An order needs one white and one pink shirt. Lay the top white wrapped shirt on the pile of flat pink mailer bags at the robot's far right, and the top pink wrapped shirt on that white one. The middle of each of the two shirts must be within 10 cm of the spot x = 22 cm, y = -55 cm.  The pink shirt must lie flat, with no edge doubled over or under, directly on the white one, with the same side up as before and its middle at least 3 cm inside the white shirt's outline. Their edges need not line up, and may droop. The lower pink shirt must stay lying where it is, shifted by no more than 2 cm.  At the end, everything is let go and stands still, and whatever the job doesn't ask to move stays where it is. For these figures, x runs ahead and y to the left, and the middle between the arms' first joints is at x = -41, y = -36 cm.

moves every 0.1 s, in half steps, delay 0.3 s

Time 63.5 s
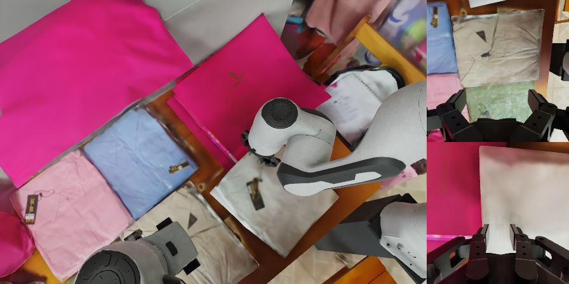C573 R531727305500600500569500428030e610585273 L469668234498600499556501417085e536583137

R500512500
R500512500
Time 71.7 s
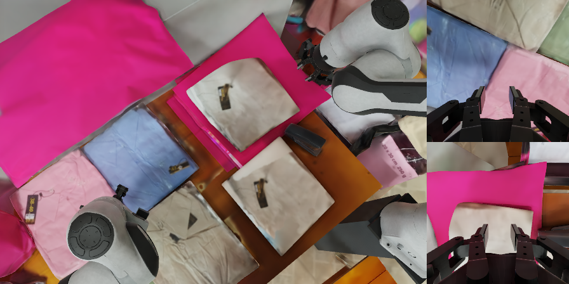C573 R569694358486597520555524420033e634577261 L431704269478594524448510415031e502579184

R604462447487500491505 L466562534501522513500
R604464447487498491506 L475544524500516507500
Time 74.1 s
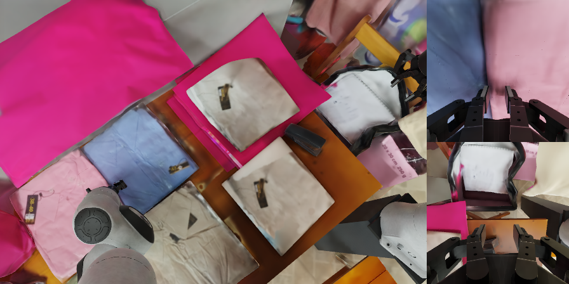C573 R619675333500600500557500418040e653582221 L418728282475591534420501440024e482594204

hold
L500498500500500500477
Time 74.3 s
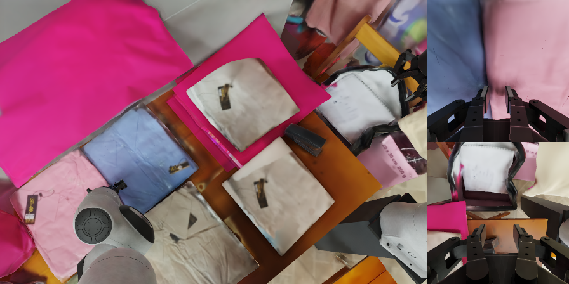C573 R619675333500600500557500418040e653582221 L418728282475591534420501440024e482594204

L500494500500500500477
L501494498500500500480
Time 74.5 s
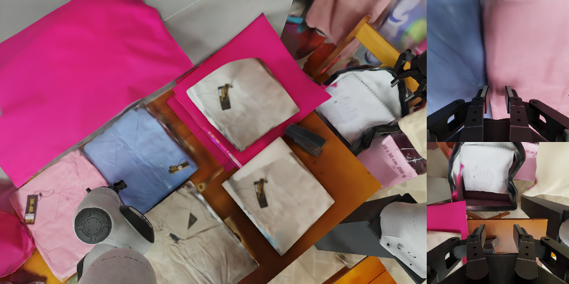C573 R619675333500600500557500418040e653582221 L418728282475591534420501440024e482594204

L501498498500500500489
L501498498500500500490
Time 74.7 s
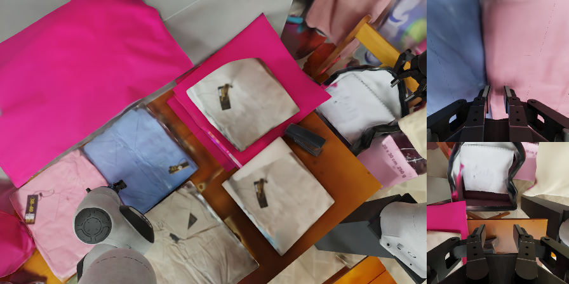C573 R619675333500600500557500418040e653582221 L418728282475591534420501440015e482594204

L498498499500500500490
L500498500500500500490
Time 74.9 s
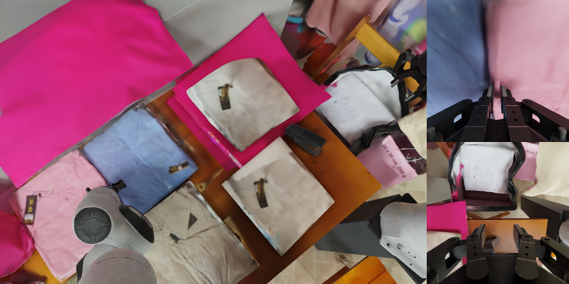C573 R619675333500600500557500418040e653582221 L418727282475591534420501440010e482594204

L500498500
L501500498
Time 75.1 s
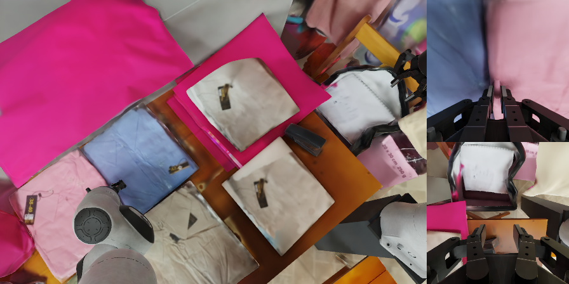C573 R619675333500600500557500418040e653582221 L418727282475591534420501440010e482594204

hold
hold
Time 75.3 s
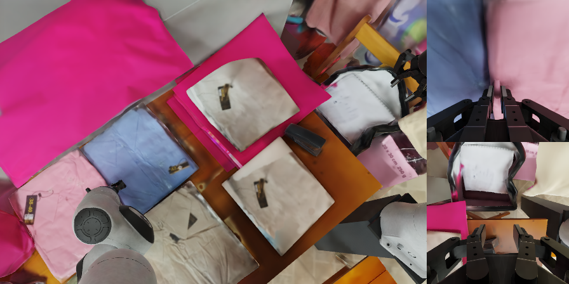C573 R619675333500600500557500418040e653582221 L418727282475591534420501440010e482594204

hold
hold
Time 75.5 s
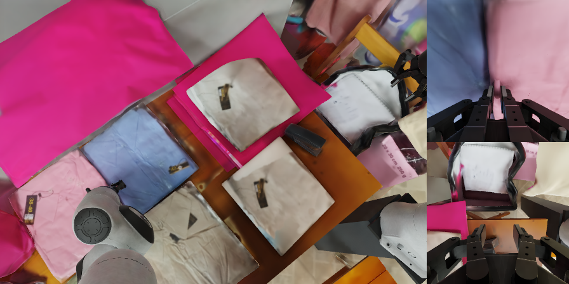C573 R619675333500600500557500418040e653582221 L418727282475591534420501440010e482594203

hold
hold
hold
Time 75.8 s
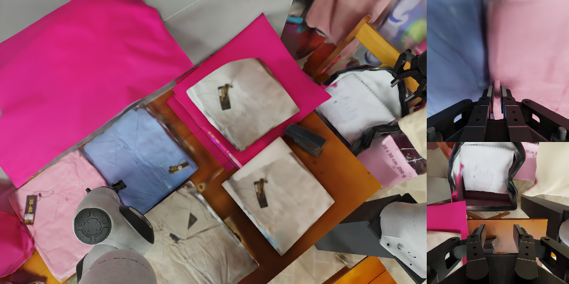C573 R619675333500600500557500418040e653582221 L418727282475591534420501440010e482594203

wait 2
L497486500
L496472499
L497442498
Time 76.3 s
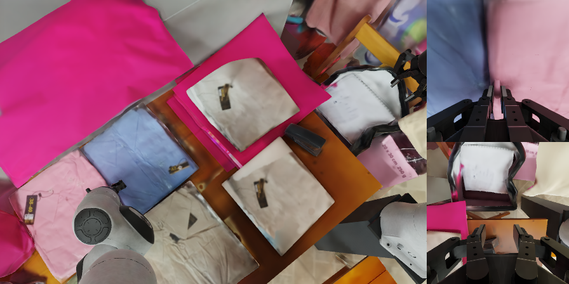C573 R619675333500600500557500418040e653582221 L419727282475591534420501440010e482594203

L501422496
L521410505
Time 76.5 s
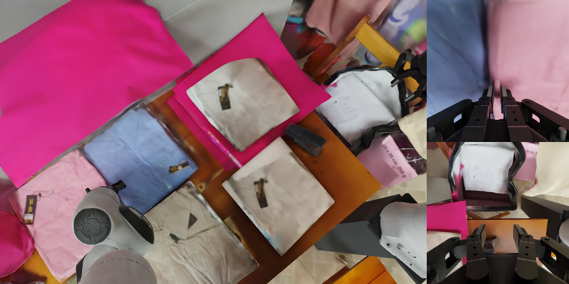C573 R619675333500600500557500418040e653582221 L418726282475591534420501440010e483593203

L543410516497502500490
L567418530497504500490
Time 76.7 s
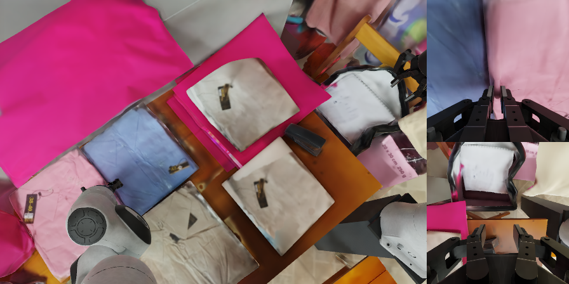C573 R619675333500600500557500418040e653582221 L418719282475590535420501440010e486590199

L573422532500504500490
L579438537
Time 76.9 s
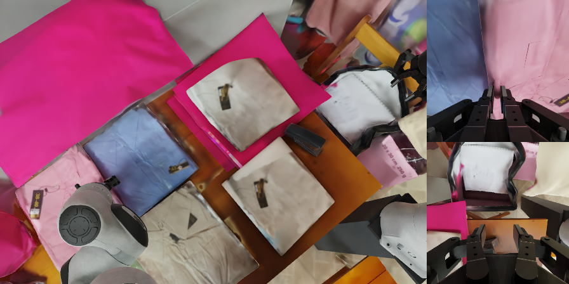C573 R619675333500600500557500418040e653582221 L420709283475591534420501440010e492585195

L583452542498502499490
L590476557
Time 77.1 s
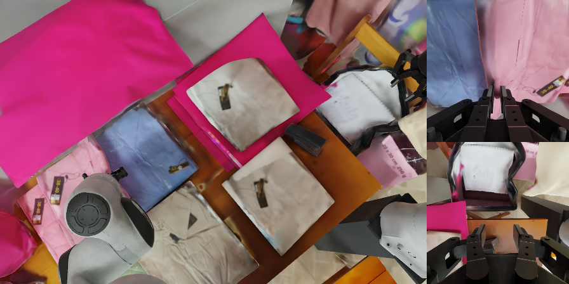C573 R619675333500600500557500418040e653582221 L428700286476591535419500442010e498582190

L591488565
L592500568
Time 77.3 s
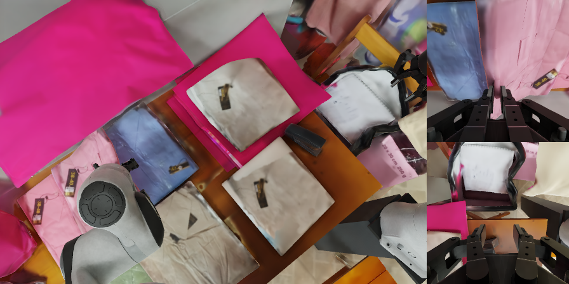C573 R619675333500600500557500418040e653582221 L437694290476591535418501443010e503580187

L590500570
L589498571
